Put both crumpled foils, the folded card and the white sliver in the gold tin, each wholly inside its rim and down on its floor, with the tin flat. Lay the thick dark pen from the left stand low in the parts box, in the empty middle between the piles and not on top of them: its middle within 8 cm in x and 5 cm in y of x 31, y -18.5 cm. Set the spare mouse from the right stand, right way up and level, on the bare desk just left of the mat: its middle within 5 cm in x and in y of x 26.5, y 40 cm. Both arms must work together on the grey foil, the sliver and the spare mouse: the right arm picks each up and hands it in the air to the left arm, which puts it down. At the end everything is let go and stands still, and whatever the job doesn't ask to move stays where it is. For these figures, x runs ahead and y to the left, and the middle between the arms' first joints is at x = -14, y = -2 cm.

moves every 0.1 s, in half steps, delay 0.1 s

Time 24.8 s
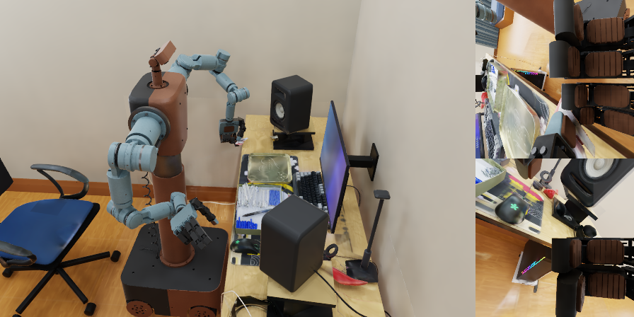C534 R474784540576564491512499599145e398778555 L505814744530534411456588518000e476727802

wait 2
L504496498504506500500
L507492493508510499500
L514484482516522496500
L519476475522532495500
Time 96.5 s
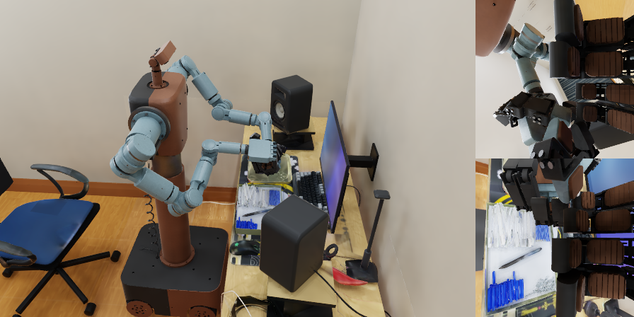C534 R537758621505594533413488548000e457759560 L533757623450432446478571433022e482750718

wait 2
L500500498
L499498494
L499498494
L499498494
L500498496
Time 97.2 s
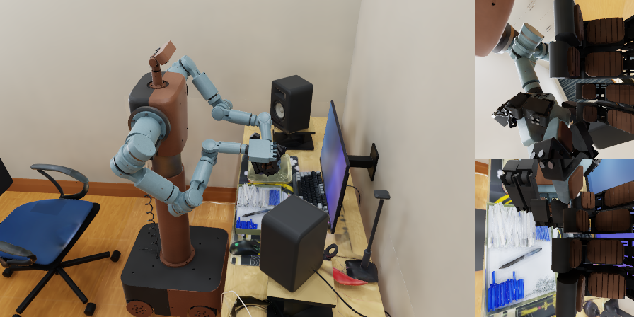C534 R537758621505594533413488548000e457759560 L533758622450432445478570432022e481750718

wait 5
L500498498
L500498496
L500496498
L502496498
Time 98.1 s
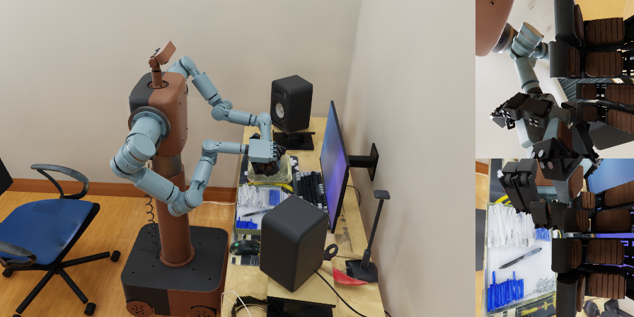C534 R537758621505594533413488548000e457759560 L533758621451432445478570433022e481750717

L502500498
L500500500
hold
hold
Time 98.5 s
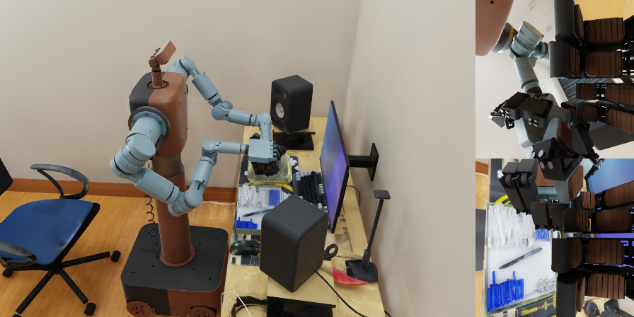C534 R537758621505594533413488548000e457759560 L533757621450432445478571433022e482749717

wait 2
L500500500500500500495
L500498500500500500495
L500498500500500500492
L500500500500500500495
hold
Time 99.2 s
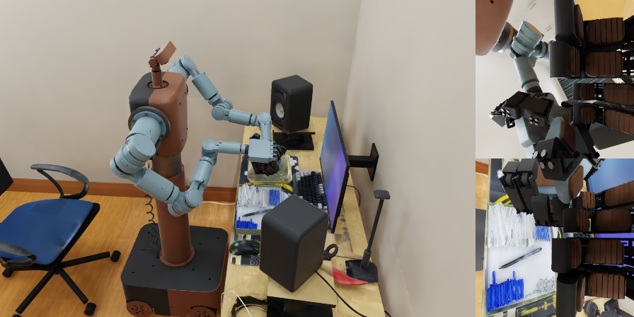C534 R537758621505594533413488548000e457759560 L533757621451432445478570433012e482749717

hold
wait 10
L500500500500500500495
L500500500500500500495
hold
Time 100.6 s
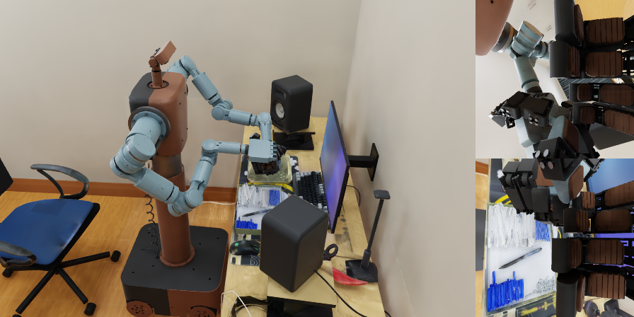C534 R537758621505594533413488548000e457759560 L533757621451432445478570433005e482749717

L500500500500500500505
hold
hold
hold
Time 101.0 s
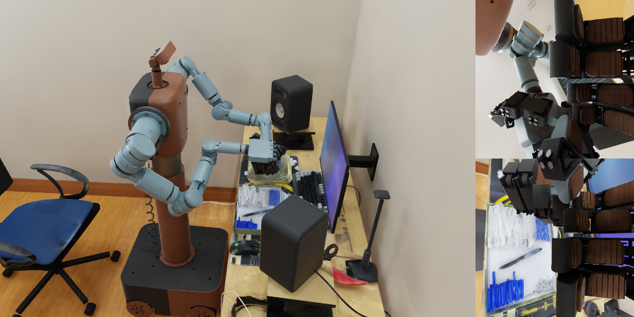C534 R537758621505594533413488548000e457759560 L533757621451432445478571433004e482749717

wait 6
L502500500
L502502500500500500516
L500500502500500500516
L500500500500500500509
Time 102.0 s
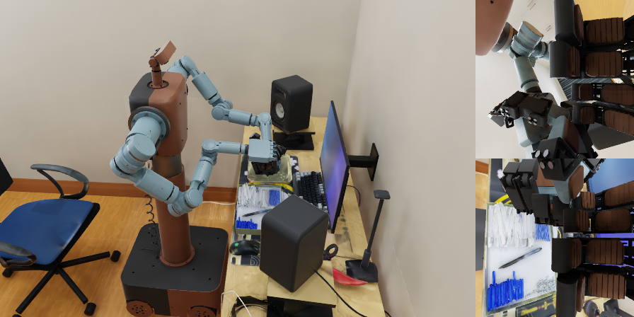C534 R537758621505594532413488548000e457759560 L533758621451432445478571433012e482749717

hold
hold
hold
L500500500506500501500
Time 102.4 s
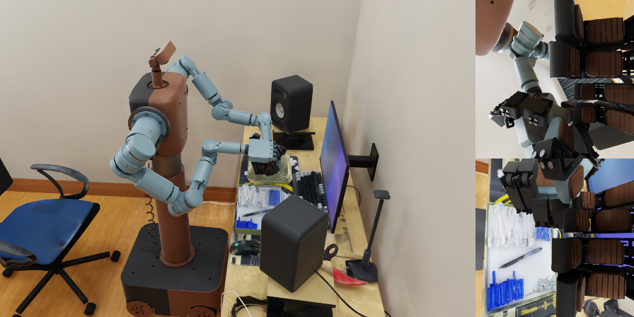C534 R537758621505594532413488548000e457759560 L533758621451432445478571433017e482749717

L500500500513500504500
L500498500517500506500
L500498500521500505500
L500496502519500504500
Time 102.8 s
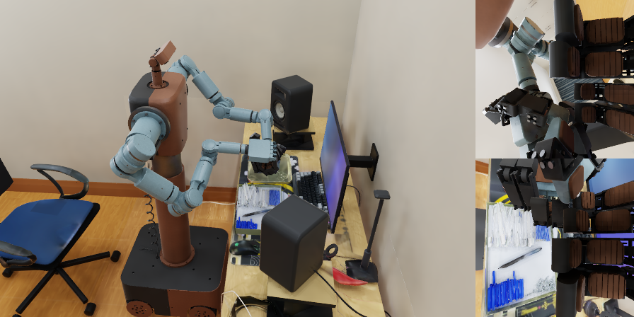C534 R537758621505594532413488548000e457759560 L533758621454436439475576440017e484746717

L500496502515502504500
L500498500510502503500
L500498500506500501500
hold
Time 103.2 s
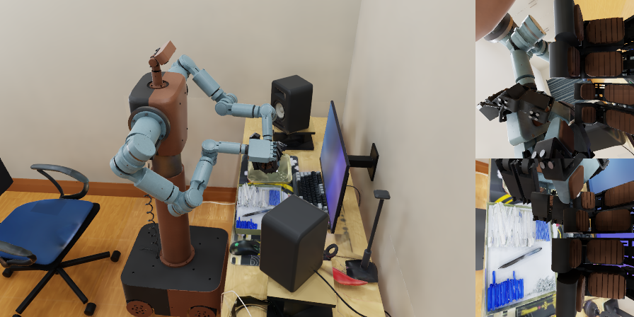C534 R537758621505594532413488548000e457759560 L533757621455441433472581448017e486742717

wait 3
L500500498
L500500496
L498500496
hold
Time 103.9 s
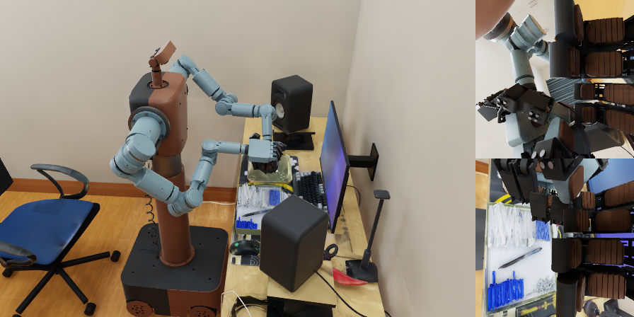C534 R537758621505594532413488548000e457759560 L533757621455442432472581448017e486742717

L500500498500500500490
L500500498500500500490
hold
hold
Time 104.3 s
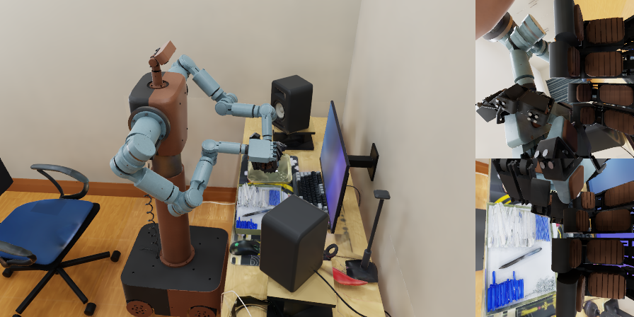C534 R537758621505594533413488548000e457759560 L532757621455442432472581448007e486742717

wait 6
R500500500500500500514
R500500500500500500510
R500500500500500500505
hold
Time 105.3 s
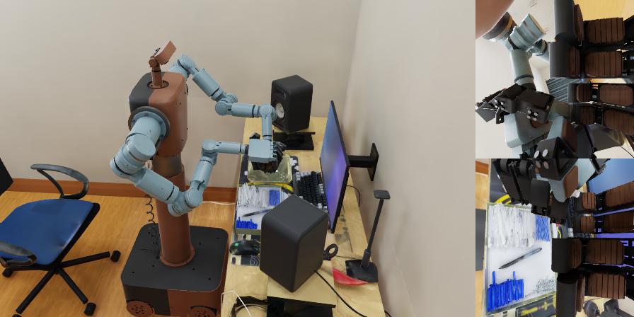C534 R537758621505594533413488548009e457759560 L533757621455442432472581449007e486742717

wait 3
R500498498
R500498496500500500507
R498496496500500500507
R497494494
R497494494
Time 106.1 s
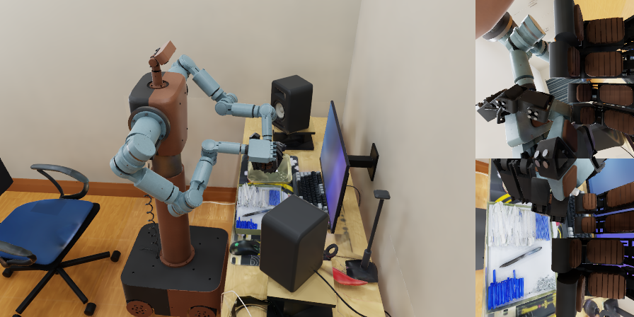C534 R537757620505595532413488548014e457759559 L533757621455442432472581449007e486742717

R499490490500500500509
R500486486500500500509
R502484482
R504484481
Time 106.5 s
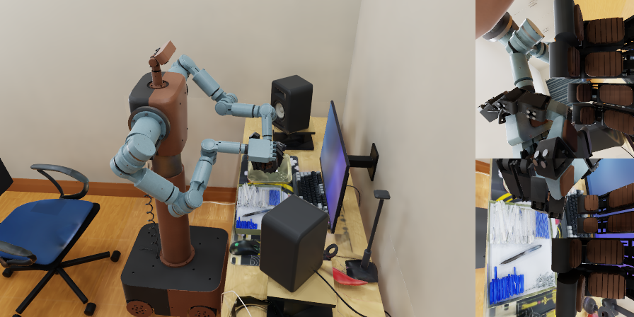C534 R537755618505595532413488548022e457759558 L533757621455442432472581449007e486742717

R504486483
R504488487
R501494494
hold
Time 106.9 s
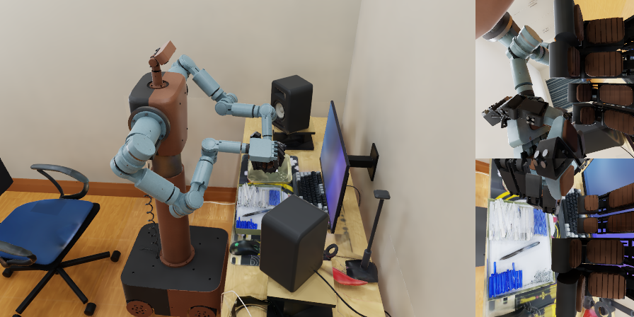C534 R538753615505594532413488548022e458758556 L533757621455442432472581449007e486742717

hold
hold
R497502490508504501514
R494506481514506502514
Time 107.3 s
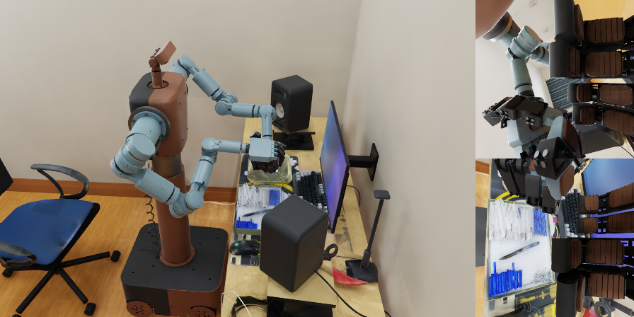C534 R537753614505594534413487548025e457759555 L533757621455442432472581449007e486742717

R485516458527512505540 L501506506503502494500
R478522436539520505540 L501512512507504489500
R472532417551526508540 L501524526515510478500
R466536407557528507540 L500534536522514467500
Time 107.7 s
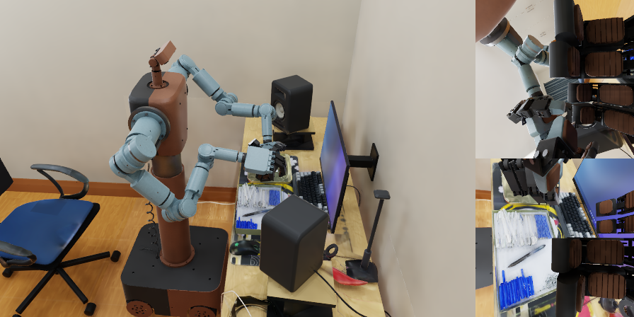C534 R534756604508583555420472553077e449765551 L532759622449448432476585453007e487742718

R464538402557532505540 L503540542525514461500
R463540398559536503540 L502546546529516458500
R461542398556538499526 L502548548529518456500
R461542400554538497510 L502546548529518456500
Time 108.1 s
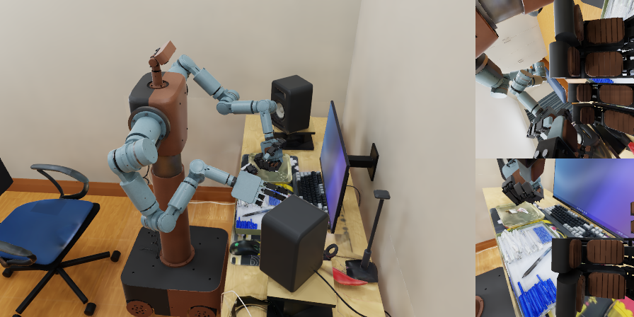C534 R527762583525550583434446553137e429774544 L532768631430480432499596472007e488744724

R459542398552540496500 L502546548529518458500
R459544396549544492500 L502546546527518458500
R459544396547544488500 L502546546527516458500
R459544394547544486500 L500544548527516458500
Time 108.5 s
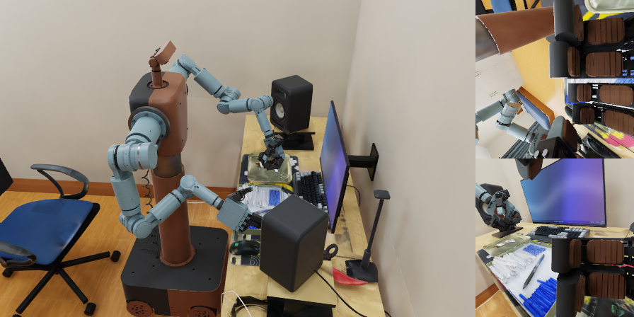C534 R519770561554512583445430546142e407777542 L533777641421518442529595490007e488747731

R459544392544546482500 L500544550527518458500
R459546392540548481500 L500546550529518458500
R468546401534544482500 L501546554529518456500
R477544412528538482500 L499546557531520454500
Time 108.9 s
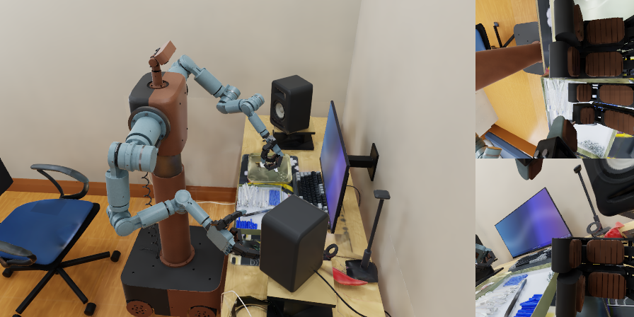C534 R510778537578477558448424540142e393776544 L533787652426554460557582504007e487752739

R504542431517524490500 L499548559531520456500
R526542446507512495500 L499546557529518456500
R530526464504504498500 L499544559529518456500
R525520477 L497544559529520458500e482514553
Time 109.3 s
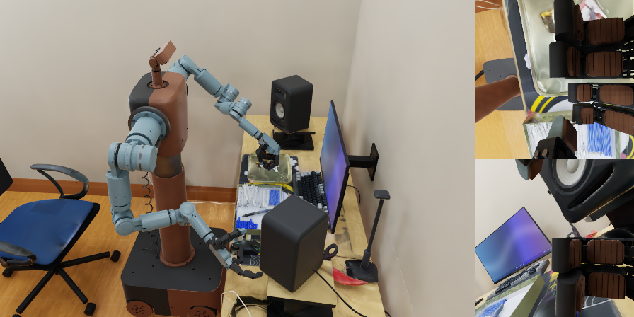C534 R512787524584465541449423539142e394777545 L534796664446583485583556509007e484756750

R515508488 L497544557527518460500
R504502498 L496544553527516460500
L495550541520514469500
L496554531516510480500
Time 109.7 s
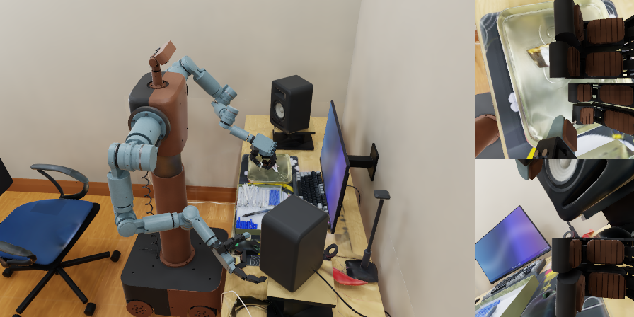C534 R514789522584465541449423539142e396777544 L534805675473596508596527506007e479760759

L498548518509504491500
L497540504
L494520501500500500522
L490504497500500500523
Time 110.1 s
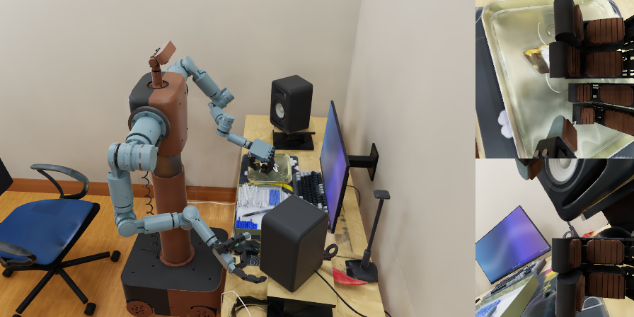C534 R514789522584465541449423539142e396777544 L534814679480597513598520504011e474763761

L494498497500500500511
hold
L499470504500500500506
L495442509500500500506
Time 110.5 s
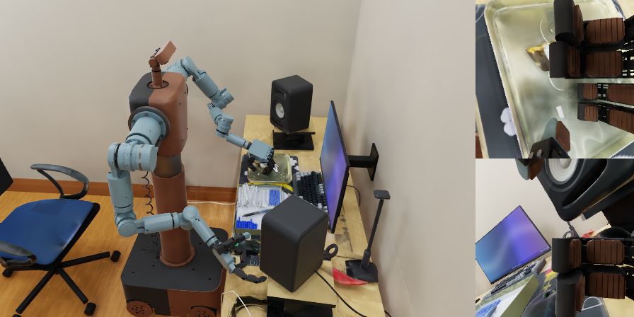C534 R514789522584465541449423539142e396777544 L532813678479597513598521504027e474763761

L497430508500500498508
L497430508500500498506
L499460504
L500488500
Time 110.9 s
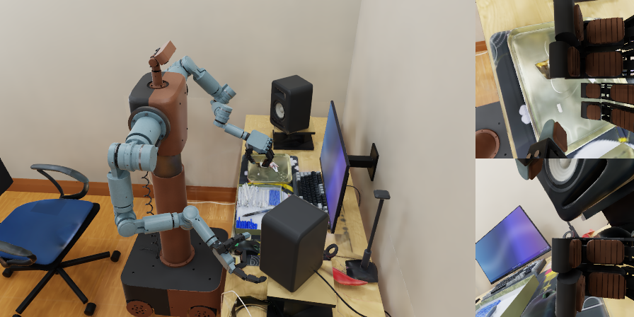C534 R514789522584465541449423539142e396777544 L531801680480597514598520504035e478760763

hold
hold
R509500493
R519500488
R532498482
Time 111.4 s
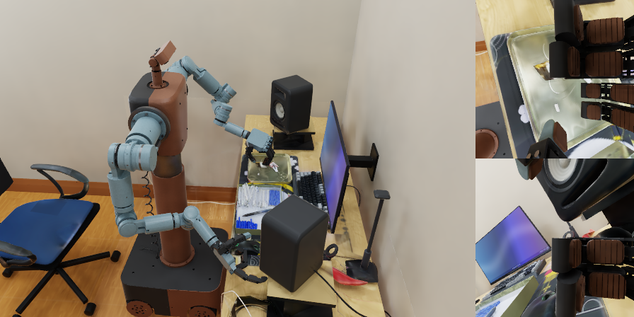C534 R516789521584465541449423538142e398777544 L531799680480597513598520504035e478759763

R539498477
R541496475
R539498475
R539498475
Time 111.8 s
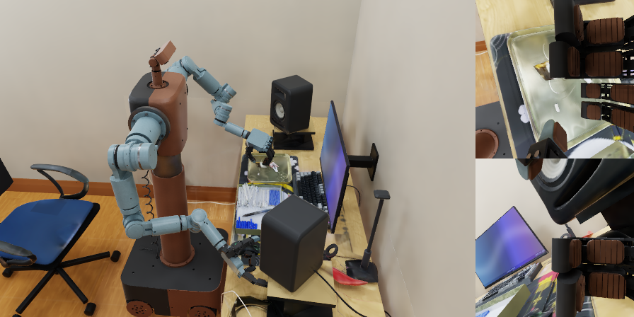C534 R524788516584465541449423538142e405778542 L531799680480597513598520504035e478759763

R537498473
R530498478
R524500483
R515502492496498502500
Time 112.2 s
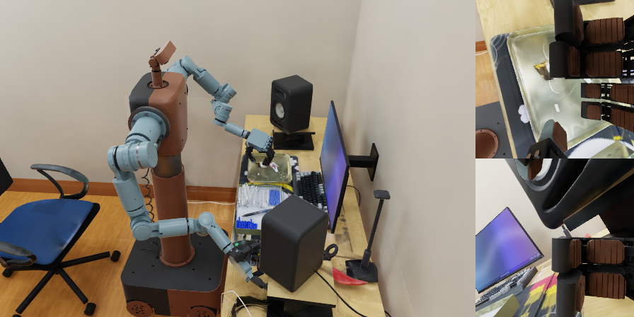C534 R530788512584465541449423538142e411777539 L531799680480597513598520504035e478759763

R506504499495496507500
R504510503492492515500
R505514505488488520500
R504508501490490515500
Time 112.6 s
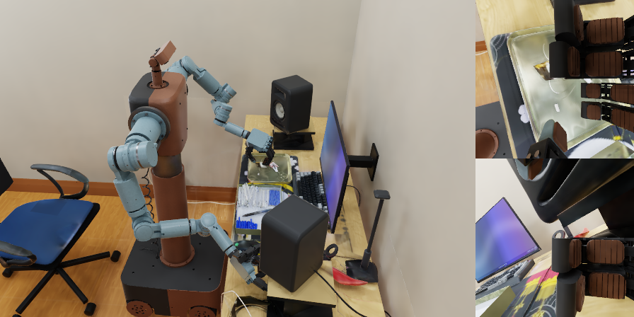C534 R532791511585475547454421540142e413777538 L531799680480597513598520504035e478759763

R502506502493494511500
R502502502
hold
hold
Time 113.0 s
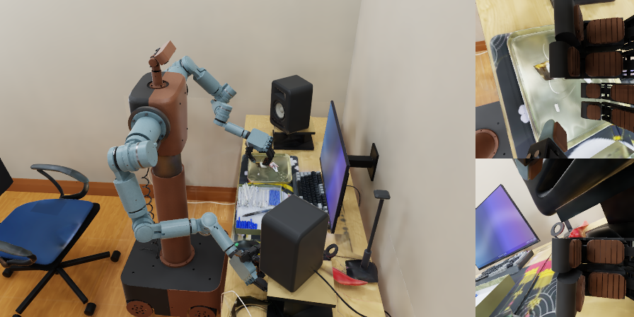C534 R533792512584482551458420542142e413776536 L531799680480597513598520504035e478759763

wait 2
R500502500
R500504500
R500504500
R500506498
R500506500
R500506500
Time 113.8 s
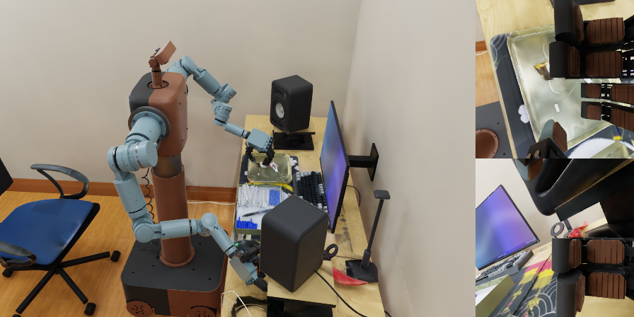C534 R533792512584482551457420542142e414776536 L531799680480597513598520504035e478759763

R500500500
R500500500
hold
hold
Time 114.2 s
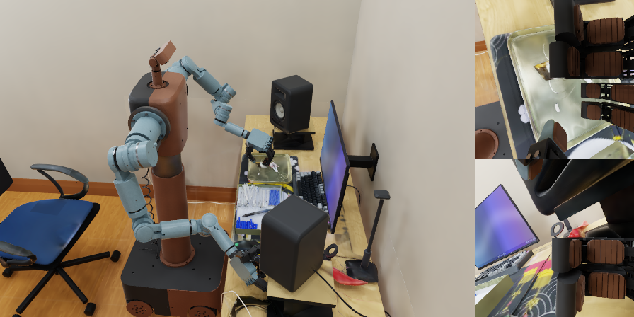C534 R533792511584482551457420542142e414776536 L531799680480597513598520504035e478759763

hold
hold
R493504511498500502500
R488508520495502507500
R483508528493502509500
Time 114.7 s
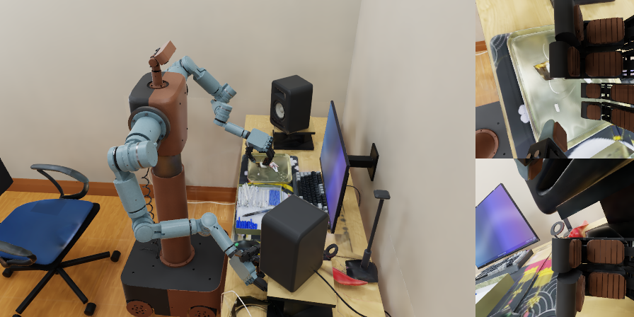C534 R532793513584484551458420543141e413776537 L531799680480597513598520504035e478759763

R480506537491502511500
R472504536495502509500
R470502532
R467504530501494508500
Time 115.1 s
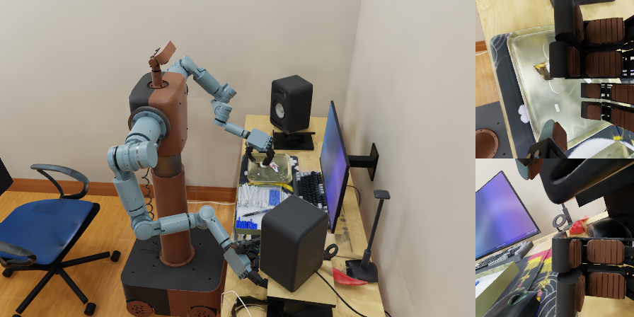C534 R527793519586491550464420548141e411777540 L531799680480597513598520504035e478759763

R467504530500488514500
R469506526500486516500
R469510526500486518500
R471512524501482522500
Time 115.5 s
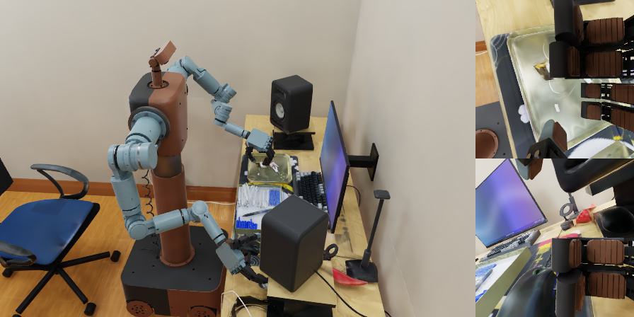C534 R521795526582501558469416545141e406777540 L531799680480597513598520504035e478759763

R476508517503476526500
R471502512504484518500
R463498511501492506500
R457502511500494502500
